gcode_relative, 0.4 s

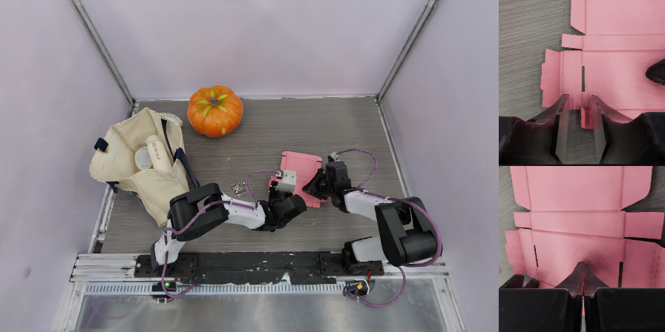R 277 -188 19, 62 32 -72, -19 -82 -53, 0. L 257 -89 34, 88 -17 -44, -20 -98 -3, 26. Camera -168 12 962, 50 1 -87, -1 -100 -2

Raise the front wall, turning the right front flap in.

T1 G91 G1 X0.0 Y-0.8 Z-0.5 A0.0 B0.3 C0.0 S0.0
T2 G91 G1 X-0.2 Y0.4 Z-0.6 A0.0 B0.0 C0.0 S26.0
